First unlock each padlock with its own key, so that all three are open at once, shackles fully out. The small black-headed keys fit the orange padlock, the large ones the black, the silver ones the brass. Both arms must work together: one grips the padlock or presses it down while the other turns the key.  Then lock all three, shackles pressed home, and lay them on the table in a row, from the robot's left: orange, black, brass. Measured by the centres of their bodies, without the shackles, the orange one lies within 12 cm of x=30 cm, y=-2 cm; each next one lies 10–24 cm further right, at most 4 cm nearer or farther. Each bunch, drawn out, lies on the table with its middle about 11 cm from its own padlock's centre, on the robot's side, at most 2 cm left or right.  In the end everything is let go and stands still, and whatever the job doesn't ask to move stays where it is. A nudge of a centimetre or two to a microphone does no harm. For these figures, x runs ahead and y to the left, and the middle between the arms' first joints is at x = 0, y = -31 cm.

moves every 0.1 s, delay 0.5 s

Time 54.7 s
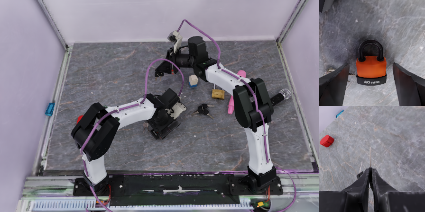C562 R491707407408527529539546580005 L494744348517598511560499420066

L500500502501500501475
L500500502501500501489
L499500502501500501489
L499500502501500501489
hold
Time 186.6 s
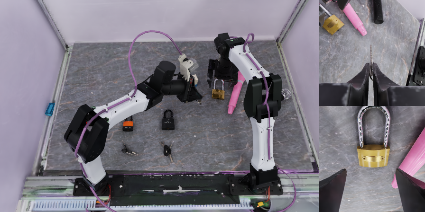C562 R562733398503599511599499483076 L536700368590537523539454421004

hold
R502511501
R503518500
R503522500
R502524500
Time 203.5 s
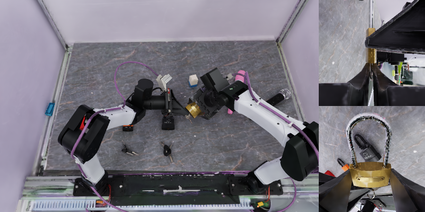C562 R530714361479589540563544436057 L523711356596525511527409469003

R497499497 L500495503
R497499498 L500495503
R497499498 L500495503
R497499498 L500495503
R497499498 L500495503
R497499498 L500495503507499505498
R497499498 L500495502513499510498
R497499497 L500495501517498516498
R496499496 L498495500519497519498
R495499495499498502490 L497495499520497521498
R495499495499498502490 L497496498520498521498
R494500495499498502490 L496496498521498521498
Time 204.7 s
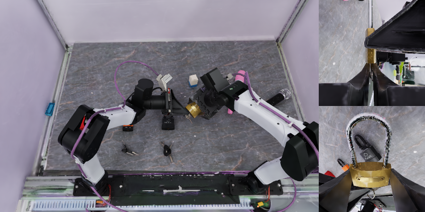C562 R530714361479589540563544436057 L523711356596526511528410466003

R494500495499498502490 L496497497521499520498
R494500495498498502490 L495497497520499520498
R494500495499497502490 L495498497520499520498
R494500495499497502490 L495498497519500520498
R494500495498498502490 L494498496520500520498
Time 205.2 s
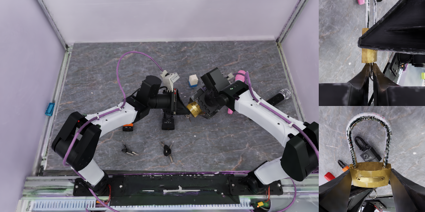C562 R531714361480589541563544436057 L524711356588543521547428449003

R494500495498498502490 L494499496519500520498
R495500495499498502490 L493499496519500520498
R495500496499498502490 L493499497513500514498
R496500496 L493500498508500509498
R497500497 L494500499503501504498
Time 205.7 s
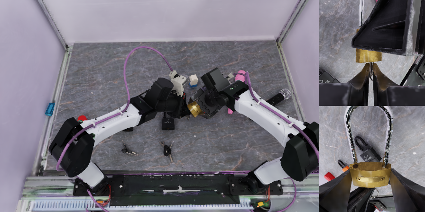C562 R531714361480589541563544436057 L525710356574557535563458435003

R498500498 L496500497
R498500498 L496500498
R498501498 L497500497
R499501497 L497500497
R499501497 L497500497
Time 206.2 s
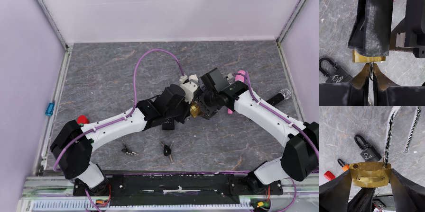C562 R530713361479589541563544436057 L525710355563563546569484429003

R499501497 L497500497
R499501497 L497500497
R499501497 L497500497
R499501497 L497500497
R499501497 L497500497
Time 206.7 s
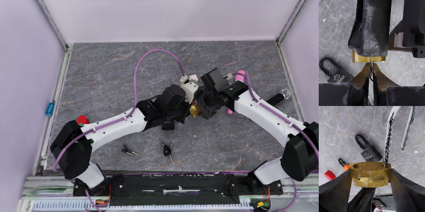C562 R530713361479589541563545436057 L524710355562563547569485429003

R499501497 L497500497494502494498
R499501497 L497500498488502489498
R500501497 L497501498483502484498
R500501497 L497501497479502481498
R501502496 L498502496479502479498
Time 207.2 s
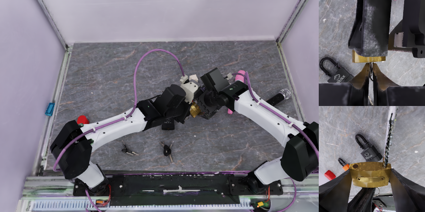C562 R530713361478589541563545436057 L524710355562563547569485429003

R502503495 L499502495478503478498
R502503495497499499490 L500502494478503477498
R502503495 L500502494478503477498
R503503495 L502502494478504476499
R504504496498500498490 L502502494479504476499
R504504496498500497490 L503503495479504476499
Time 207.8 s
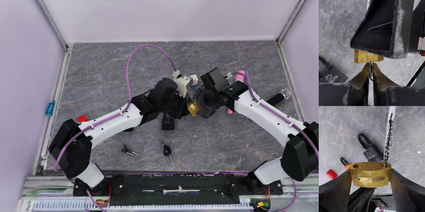C562 R529713362477588542563546437057 L523709356572560536565460435003

R504503497 L503502496479504476499
R503502498 L502501497479503476499
R502501500 L501500498480503477499
R502500501501501498490 L499498497486502482499
R503499503503501498490 L498497497491502488499
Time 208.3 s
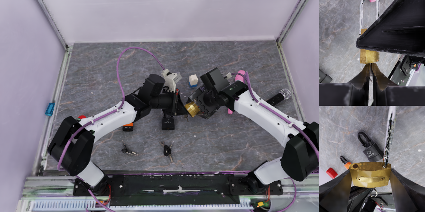C562 R529713361476588541563546437057 L522710356583550524555435448003

R503498504504502497490 L496497496496502493499
R505498505504503496490 L495497494497503495499
R506501506503503496490 L493500493498502497499
R506502507503502496490 L492501492498502497499
R508502508503503496490 L491502491498502497499
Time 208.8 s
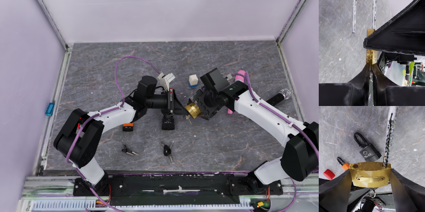C562 R530713360478589539563544436057 L523711355593535513537414465003

R509502510503503496490 L489502490498502498499
R510502510503503495490 L489502489497502498499
R510502510504503495490 L489502489497502498499
R511502511504504495490 L488502488497502499499
R511502511504504494490 L488502488497502499499
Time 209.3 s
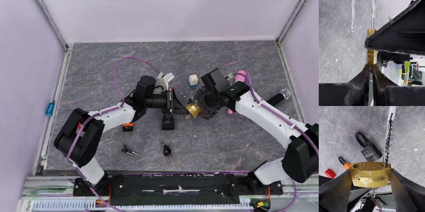C562 R530712360478589541563545437057 L523710356594532512534413465003

R511502511504504494490 L488502488496502499499
R511502511504504494490 L488502488496502499499
R512502512504504494490 L489502489496502499499
R512502512504504494490 L489502489496502499499
R512502512504504495490 L489502489496502499499
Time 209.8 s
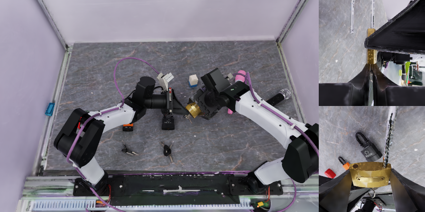C562 R530712360478589541563545437057 L523710355594531512534413465003

R512502511504504494490 L490503489496503500499
R514503511504505494490 L492504490497503500499
R516504510503505493490 L495505491497504501499
R517504509502505493490 L496506490496504501499
R516505508502505493490 L497506491496504501499
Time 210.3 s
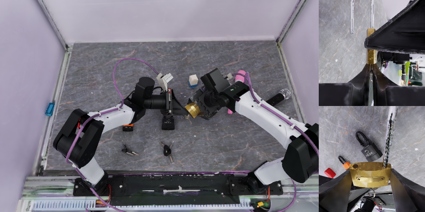C562 R529712360476588541563546438057 L522709355594530513533413465003

R516505508502505493490 L498506491496504501499
R516504508502505493490 L498506491496503501499
R515504508502505493490 L498506492496503501499
R514504508502505493490 L499505493497502501499
R510502508503504495490 L501503497
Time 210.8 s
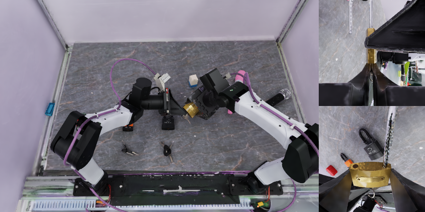C562 R527711360474587541563547439057 L521709355594529514533412465003

R503500506502502499490 L502501500
R490495504502499504490 L503501501
R484494503502498507490 L503502502
R484494503502498507490 L503502502
R485493503502498507490 L502502503
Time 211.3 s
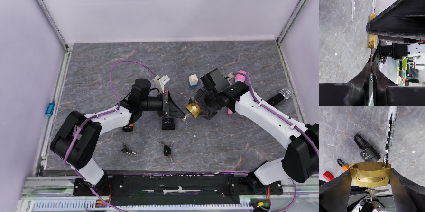C562 R533713361483589542564542436057 L519710353595530510531411466003

R488493503502498506490 L501502503
R490495502501499505490 L501502503
R494496501501499503490 L501501501
R496498500
R498498500
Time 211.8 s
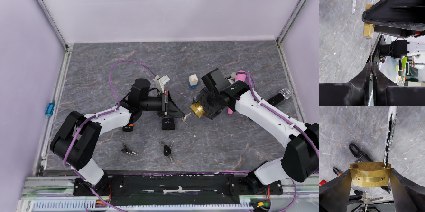C562 R535714362487589543565540435057 L519710353595529510531411466003

hold
hold
hold
hold
hold
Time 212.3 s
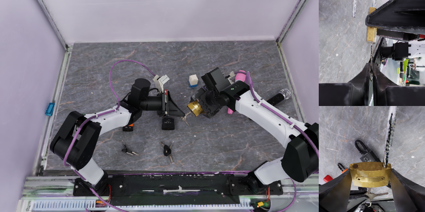C562 R532713362483588544564544437057 L519710354595530512532412466003

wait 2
R503499502 L498500498
R505499504 L496500496
R508499507 L493500493
R511499509 L490501490
R513499512 L487501487
R514499514 L485501487
R523499522 L489504486502496507499
R531499529 L494506484504492514499
R538499533 L502509486507487523499
R539500533 L509514488508483529499
R530500525500495500490 L511519497509479533499
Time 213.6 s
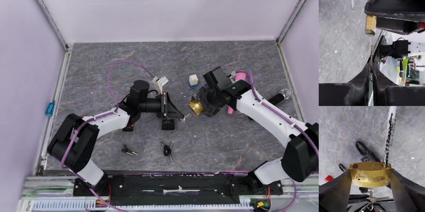C562 R534713364483588544563544436057 L518710351595530512532412466002

R522500519500494500490 L511518508511476535499
R511500510500494501490 L510517514512474535499
R505500504500495501490 L509519516512473536499
R501500500500496501490 L507525516511472537499
R501500500500497501490 L505527515511472538499
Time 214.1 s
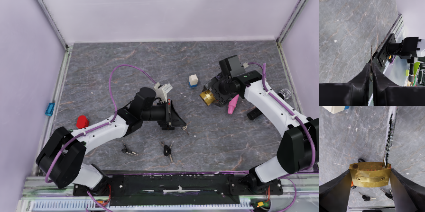C562 R547712375485588544561544433057 L520710342587546520550421465002

L503526515511472537499
L502524514512472537499
R502500501 L498524513512474534499
R502500501 L493524512512476532499
L486525511510480527499
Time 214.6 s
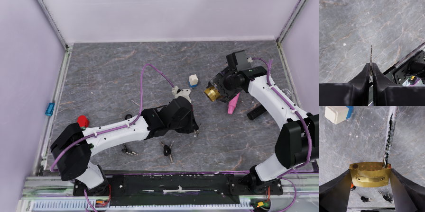C562 R551713378483588544562544435057 L532713341558570543582451470002

L482524511509484523499
L479517510507488516499
L481508509506492511499
L485501508506495508499
L489499508505496506499
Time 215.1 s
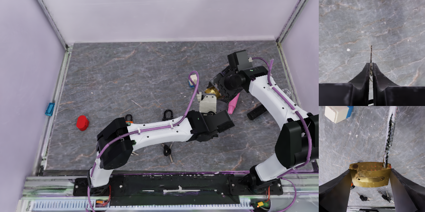C562 R551712378482588544563544436057 L542722342516578560599488490002

L492499508505497505499
L492500507505498505499
L493502506504498504499
L495502504502499503499
L497502502
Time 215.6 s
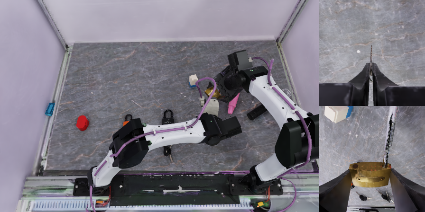C562 R551713378482588543563544437057 L539726342503578563600499498002

L498501501
hold
hold
hold
L500510495
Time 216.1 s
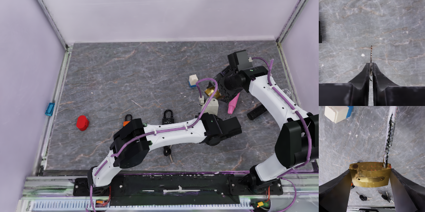C562 R551713379482588543563544437057 L537725344499575566600502500002

L500520491
L500528484
L500532479
L503528477
L504526478
L502522480
L500522479
L500523478
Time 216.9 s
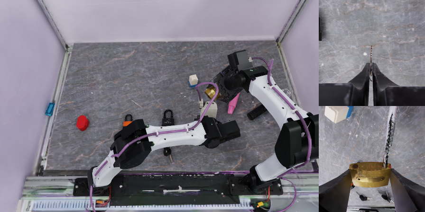C562 R551713379482588543563544437057 L536730342497575566600504500002

L500524475495499499499
L500524477493500499499
L498525480492500500499
L496525483491501501523
L496525484491501502523
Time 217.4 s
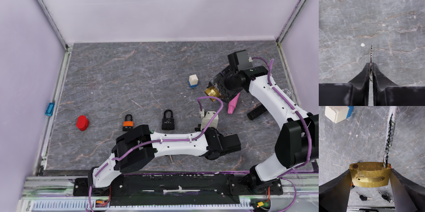C562 R551713379482588543563544437057 L537733336498570571600504500002

L496524485491501502519
L498517488494501501500
L498511491496500501500
L500505495
hold
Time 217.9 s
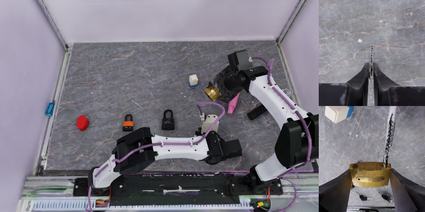C562 R551713379482588543563544437057 L537735333498571570600502500023

L500497501500500500517
L500494502500500500517
L500485498501500500522
L500477494501500500511
L501464489501500499507
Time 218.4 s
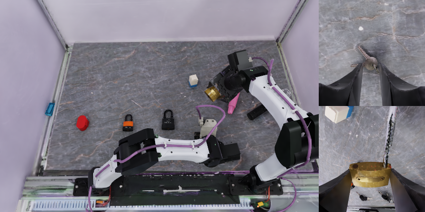C562 R551713379482588543563544437057 L537740330498575566600503500024

L502453485
L501457489
L498466495
L495474501
L496476504
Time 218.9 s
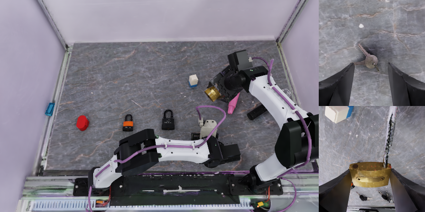C562 R551713379482588543563544437057 L537739328497575566600504500050

L499476504502499497500
L500476504502499497500
L501477504502499497500
L501483504502500497500
L500492504
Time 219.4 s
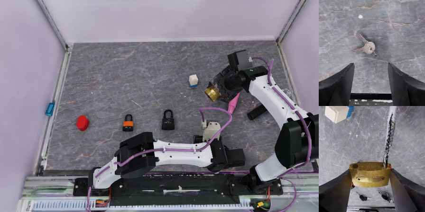C562 R551713379482588543563544437057 L537734324497576565600505499050

L498500504
L498504503
L498505502
L498505502
L498506502
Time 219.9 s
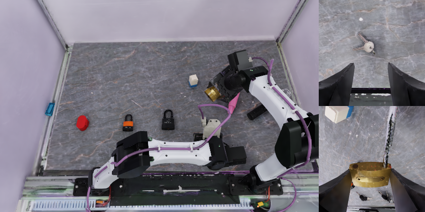C562 R551713379482588543563544437057 L538728325499575566600501500050

L498506501
L498506500
L498506499
L498506500
L498505500
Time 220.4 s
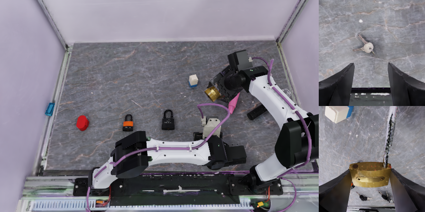C562 R551713379482588544563544437057 L538727325500575566600501500050

L499505500
L500503499
L501503499
L501502500
L501502500
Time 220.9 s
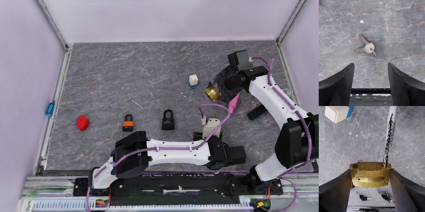C562 R551713379482588544563544437057 L537727325499575567600502499050

L501502500
hold
hold
hold
hold
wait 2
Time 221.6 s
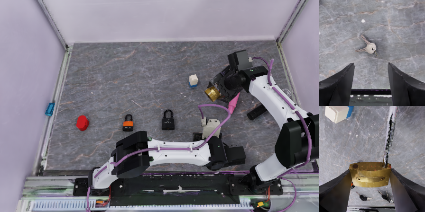C562 R551713379482588544563544437057 L537728325498575567600503499050

R492500495500493500490 L501489500
R484501490500487501490 L501479500
R471503481500477503490 L497462500
R461505474499469504490 L493446500
R452509468499462505490 L479465500
R449513464498460506490 L466488500
R451518463497459506490 L464504499
R453522463497459506490 L475509500
R457528465498462506490 L495501502500500495500
R462532466498465506490 L502495503500500494500
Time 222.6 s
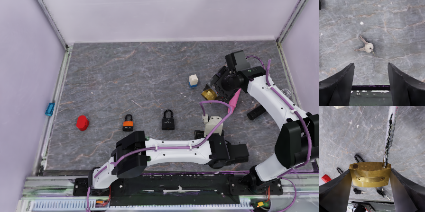C562 R544712375471587539574546451057 L538720325499574567600502499050

R472532473498474505490 L504488503500500494500
R482534476498481504490 L502488503500500495500
R491526480497488503490 L500488502500500496500
R495517483497492502490 L499488502500500496500
R496509485497494502490 L499489501500500497500
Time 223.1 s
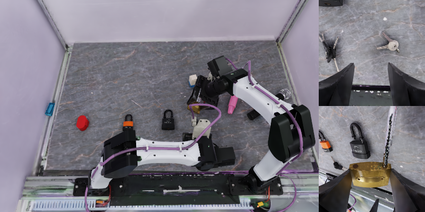C562 R529719366455586523585549482057 L526726324495575566600508499050

R496506485497494502490 L499492501
R497507483496494502490 L500498500
R497507482495495502490
R498507483495496501490 L500502499
R498505487496497501490 L500502499
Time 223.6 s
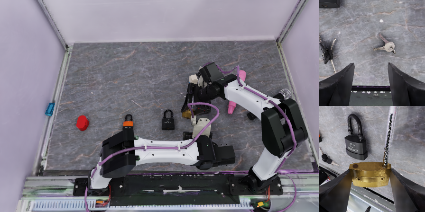C562 R524726364450585516586551496057 L527724325497575567600504499050

R499502492498498501490 L500503499
R501500496 L500502499
R502500498 L500502499
L500502499
L500502499
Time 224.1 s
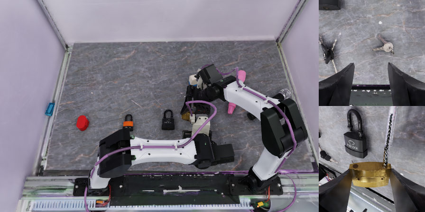C562 R523728360448584512585553498057 L527722325499574567600503499050

L500502499
L500502499
L500502499
L500502499
L500502499
L500502499
R501506500
R501514500
R503517501
R503516503
R505513506
R508512508
R512511508
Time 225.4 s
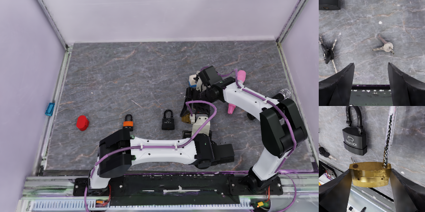C562 R523729359447584510585553499057 L527722325499574567600503499050

R514510507
R514510505
R515511503
R517512502
R517511502
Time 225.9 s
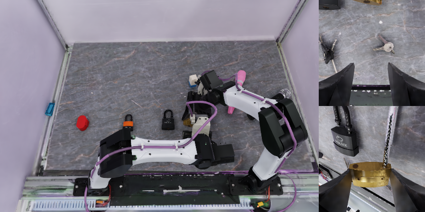C562 R525734357448585510585552498057 L527723325498575567600503499050

R515510502
R514509503
R510509502501499494490
R508509502500499487490
R505511502500499480490
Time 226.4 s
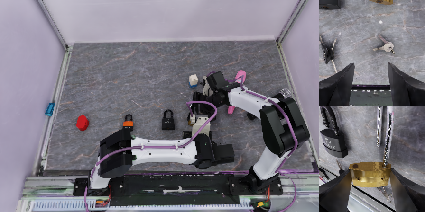C562 R531737358448585510585553498057 L527723325498575566600503499050

R505512503500500475490
R504513503500500473490
R507515503499502471490
R511516502498504470490
R512516502498504469490
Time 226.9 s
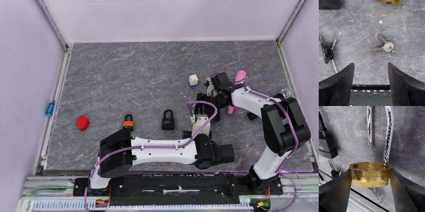C562 R535739358451586511587550498057 L527723325498575566600503499050

R513516501498504469490
R514515501499504469490
R515511501499504475490
R516508501499504481490
R516504501500504487490
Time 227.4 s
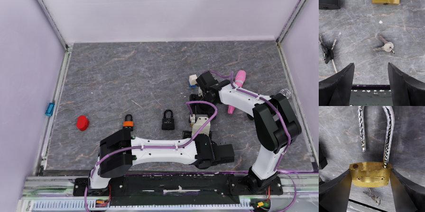C562 R533741359474596511596526503057 L527723325498575566600503499050

R515503501500504489490
R513503502500503490490
R512503501500503491490
R510503502500502492490
R508503501500501494490
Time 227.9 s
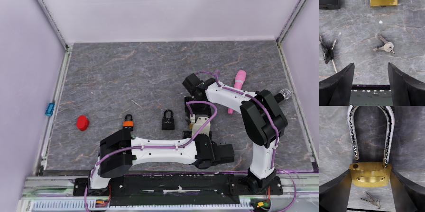C562 R533745359494599510600506503057 L527723325498575566600503499050

R505502501500501496490
R503501500
hold
hold
hold
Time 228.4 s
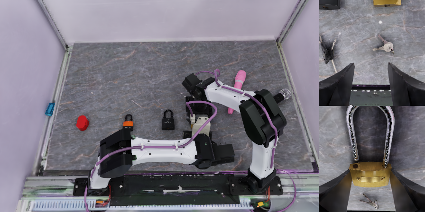C562 R536745359500599510600500500057 L527723325499575566600503499050

hold
R500500500500499500515
R502500501500499500515
R502499501500499500513
R502500500
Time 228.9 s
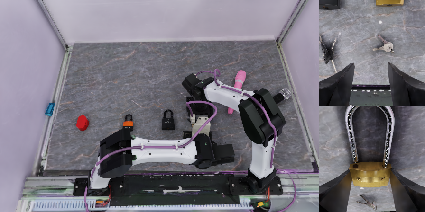C562 R537745360503599511600497499057 L527723325499575566600503499050

R503496500501500501500
R502492500502500502500
R502483500505500503500
R502474500507499505500
R502465500510499507500 L505493511505500499528
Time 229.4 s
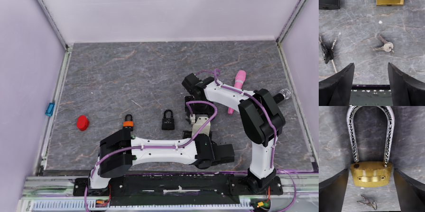C562 R537745360503599511600497499070 L527723325499575566600503499050

R504462498510499507500 L510487522510500499528
R517458498505500504492 L517499544518500500520
R528455501500500500492 L520514565526500501500
R532468520493499495493 L517527573525500502500
R531479541488499492500 L513530571522500502500
R510508539486498492500 L509522557516501501500
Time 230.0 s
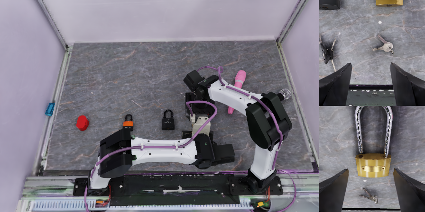C562 R536737361498598518600502499070 L528722325499574567600502499067

R492538524484497491500 L509513546513502500500
R486547500485496493500 L506504528510502500500
R484537493490496496500 L503502516507502501500
R490519495496498499500 L499502508505501502500
R495507500 L496503505504501503500
